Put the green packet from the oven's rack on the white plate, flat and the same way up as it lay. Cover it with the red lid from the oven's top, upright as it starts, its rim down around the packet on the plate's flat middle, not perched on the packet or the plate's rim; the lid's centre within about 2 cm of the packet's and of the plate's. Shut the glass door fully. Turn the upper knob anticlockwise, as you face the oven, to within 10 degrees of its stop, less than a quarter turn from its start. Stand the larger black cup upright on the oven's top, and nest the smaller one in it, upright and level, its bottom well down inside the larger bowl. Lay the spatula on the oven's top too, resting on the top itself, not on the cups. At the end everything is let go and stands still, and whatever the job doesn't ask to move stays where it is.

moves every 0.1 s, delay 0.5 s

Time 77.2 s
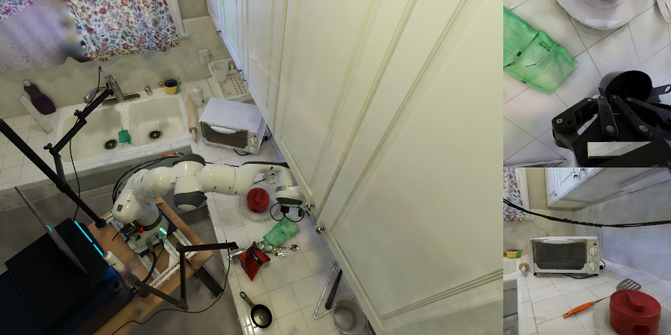C554 R563809417505596527520473594004e443716392

R457491526497519499496
R463492515497514499496
R462491514497513499496
R460490514497513499496
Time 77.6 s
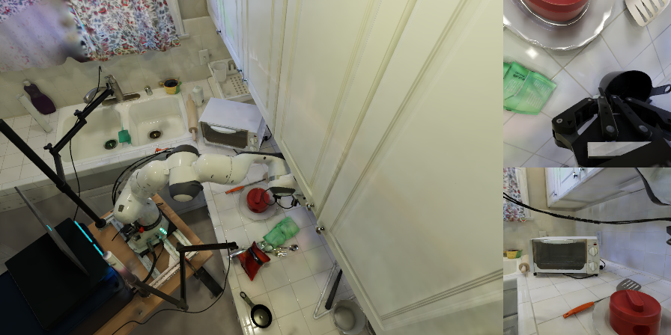C554 R558808428508596526536473589004e439709397

R457490518498514499496
R463491514498511498496
R460490515498510498496
R459489514498509498496
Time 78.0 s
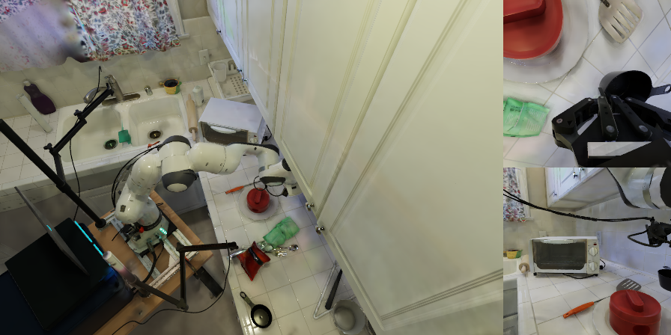C554 R551806439512597523549474583004e432701402

R455487516498510498496
R462489511498508498496
R461486511498507498496
R461484511498506498496
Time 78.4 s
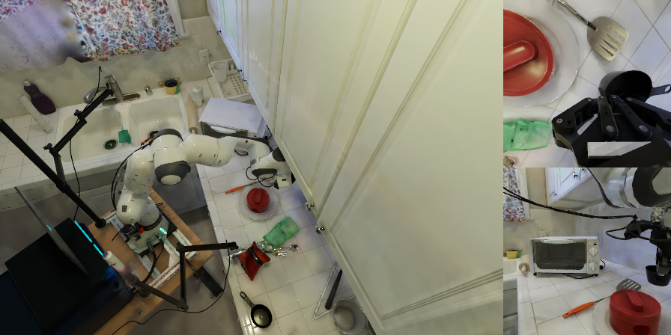C554 R543803447514597521558475577004e426696405

R459481513497506498496
R465484508497505498496
R459477514497504498496
R453470518497503498496
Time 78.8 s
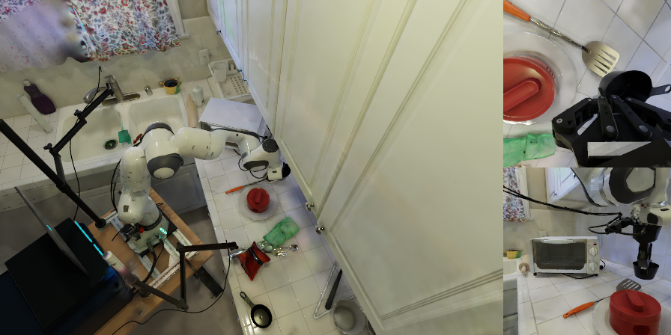C554 R534800455515597520564475573004e419691408

R446462524497502498496
R440456528497500499496
R438453529497498499496
R439453528496497500496
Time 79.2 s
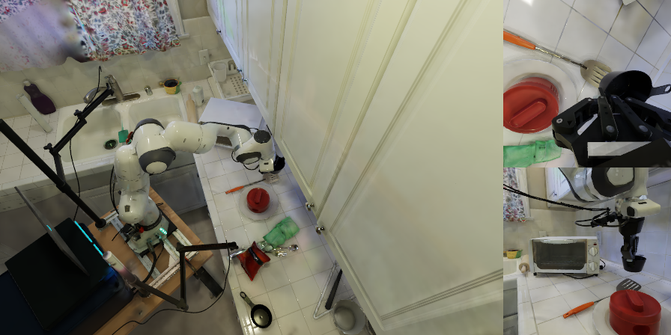C554 R526795462516597520567475570004e411687410

R442456529497495500496
R445460532497494500496
R453468530497494499496
R460474528498494500496
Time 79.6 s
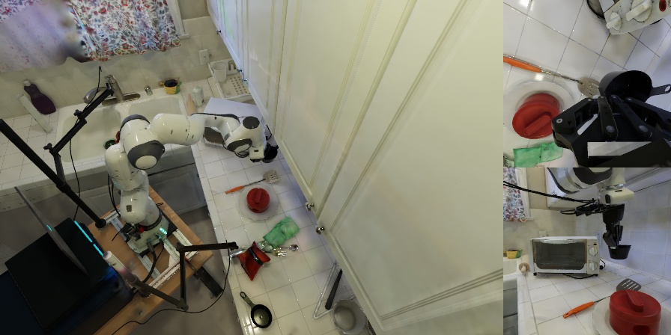C554 R514784473517596520567474569004e401683411

R467478526498494500496
R478486516498495500496
R480488518498495500496
R479488521498494501496
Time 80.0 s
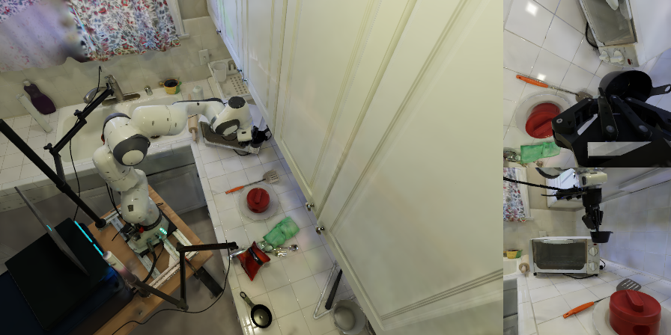C554 R499769486516597520563474573004e389680410

R476487527498492501496
R480489522498493501496
R481492525498492500496
R481494528498491500496
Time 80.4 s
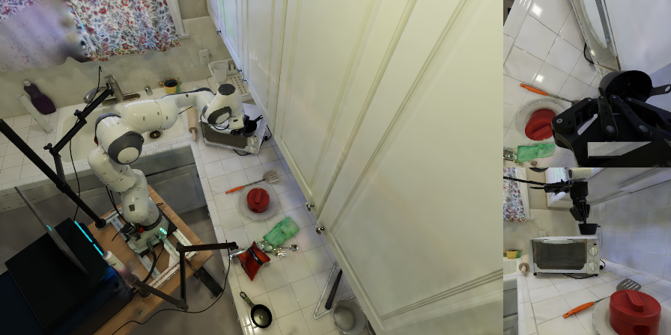C554 R489762496515597521557474578004e384679410

R480495533498490500496
R485498526498491501496
R486499528498490500496
R487501530497488500496
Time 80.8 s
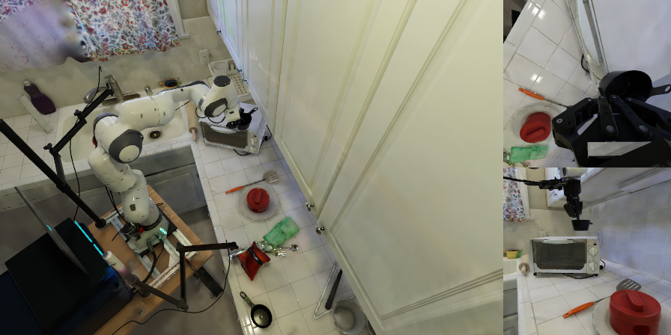C554 R483757505514597522552474582004e384679411

R484501535497486500496
R488502528497488500496
R489503529497486499496
R489505531497484499496
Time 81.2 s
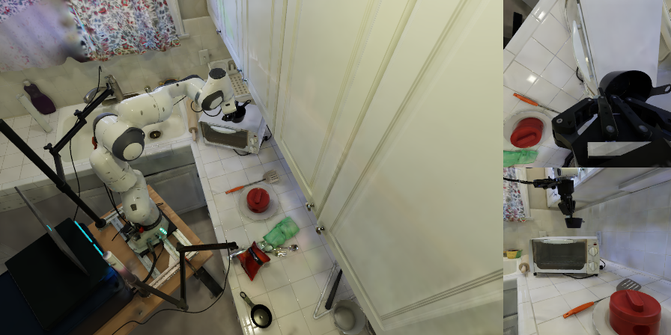C554 R476754515511597524545474585004e385679413

R487506537497482499496
R490506528498486499496
R491509530498484499496
R492511529497482499496
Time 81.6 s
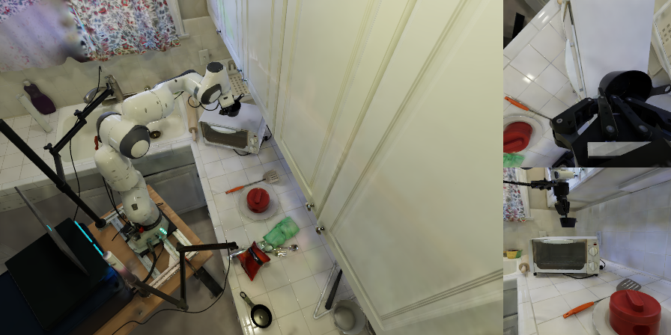C554 R470753525508597524536474590004e388680416

R493511527497482499496
R494516523497484499496
R497519517498487499496
R500521511498489499496
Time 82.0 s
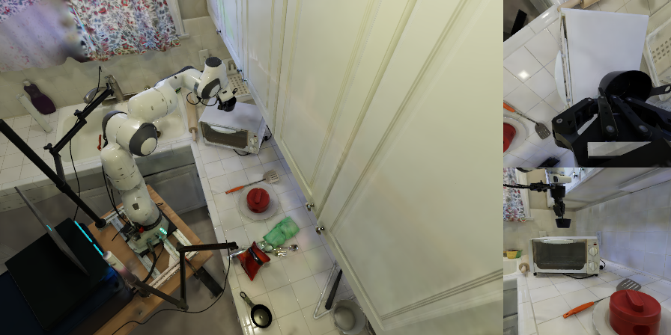C554 R465754535505597525524474594004e392682420

R501519508498491499496
R502514506499493498496
R503512504499495498496
R504511503500496497496
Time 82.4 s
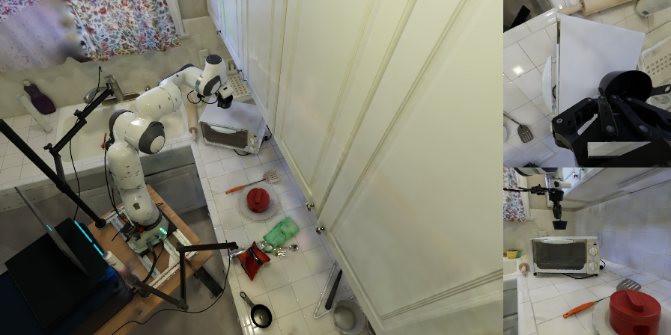C554 R461757543502597525511475596004e397684424

R504512502500497497496
R504513501500497497496
R504514500500497497496
R504512500500497496496
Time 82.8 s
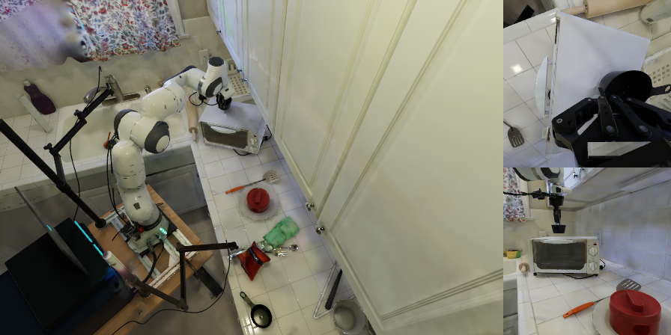C554 R460762545499597524505476597004e400686426

R504510499500497496496
R503508498500497496496
R502507497500497496496
R502506497500497496497
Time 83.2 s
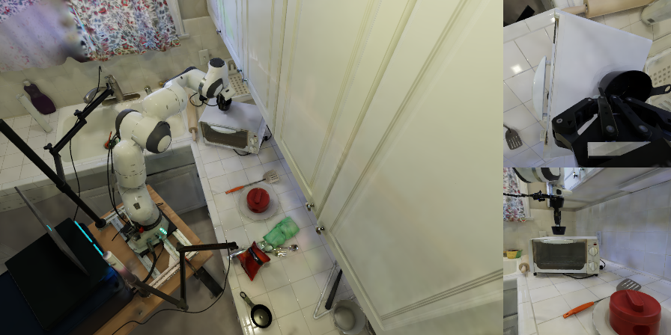C554 R460764546498597524504476597004e401687427

R502507497500498496533
R501506497499498497533
R500504496499499498530
R500501497499499499521
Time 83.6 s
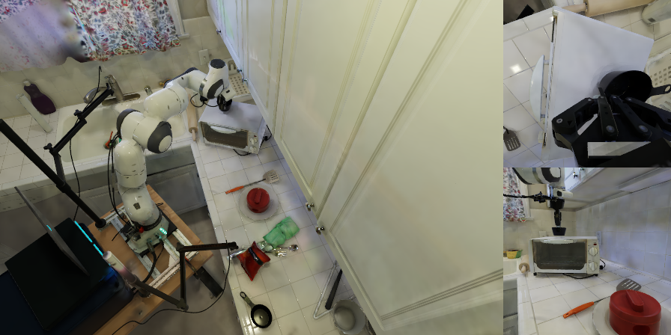C554 R461765547498597524504476597004e401687427

R500499497500500499512
R500498497
R500498497
R500499497
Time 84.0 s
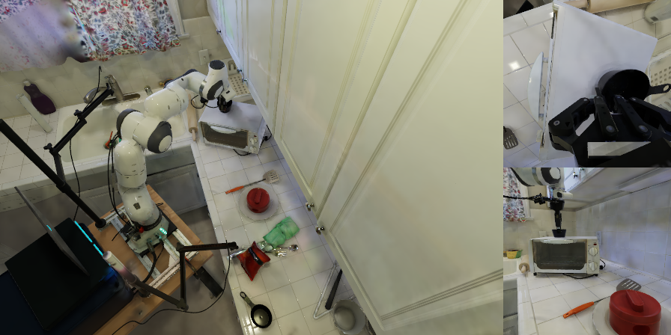C554 R461766547500597524502476597020e401687427

R501499498
hold
hold
hold
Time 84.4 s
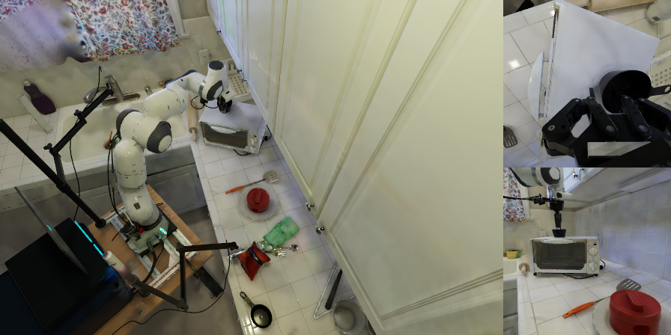C554 R461767547501597524501476597037e401687427

hold
hold
hold
hold
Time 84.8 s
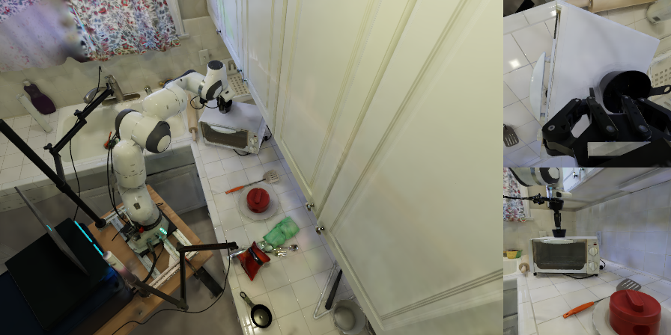C554 R461766546501597524501476597037e400687426

hold
R499487498
R499473494
R501472479499498500500
R501474465498495500500
R501482459497493500500
R500495453496493500507
R499506450495493501507
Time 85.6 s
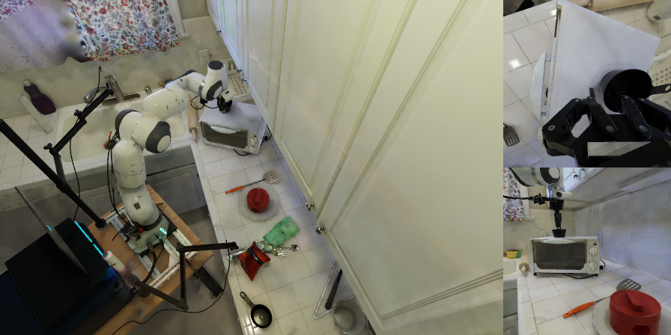C554 R462766546502597524501476597037e400686426

R498513448495493501505
R497511457496494501500
R497511457496495501500
R497511457497495500500
